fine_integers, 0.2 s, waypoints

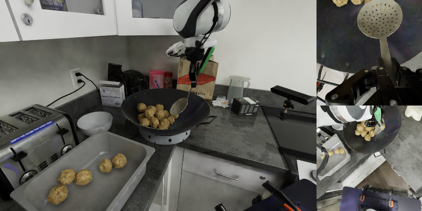R 577 -81 260, 3 -12 -99, 70 -71 11, 17. Camera 47 362 492, 80 -39 -46, -44 -90 1
57735,-8098,26021,27882,11411,-235,1711

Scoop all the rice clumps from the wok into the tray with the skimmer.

59277,-8289,26599,25635,10457,-1897,0
